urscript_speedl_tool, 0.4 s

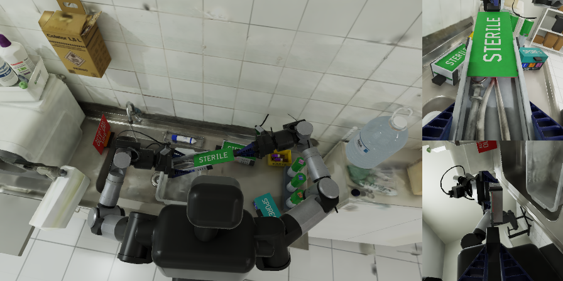R 134 998 463, -97 20 -15, 23 96 -19, 16. L -93 1057 435, 96 29 3, 10 -22 -97, 80. Camera 1239, 1 88 47, 100 -1 0

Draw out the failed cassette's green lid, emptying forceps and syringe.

speedl(in_tool([0.004, 0.000, -0.065, 0.00, 0.00, 0.00]), a=5) # right
rq_move(254) # right
speedl(in_tool([-0.045, -0.001, -0.081, 0.00, 0.00, 0.00]), a=5) # left
rq_move(107) # left
